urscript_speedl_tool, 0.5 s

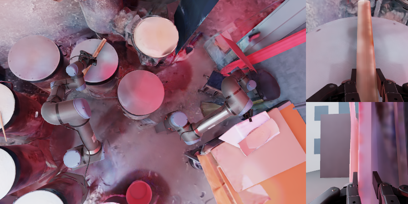R 986 1458 174, 16 -3 -99, 1 100 -3, 24. L -298 1463 663, 29 70 65, 91 0 -41, 30. Camera 2313, 12 97 21, 99 -12 0

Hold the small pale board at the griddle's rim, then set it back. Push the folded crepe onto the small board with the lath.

speedl(in_tool([0.001, 0.010, 0.000, -0.01, -0.01, 0.00]), a=5) # right
rq_move(255) # right
speedl(in_tool([-0.006, -0.001, 0.007, 0.00, 0.00, 0.00]), a=5) # left
rq_move(255) # left
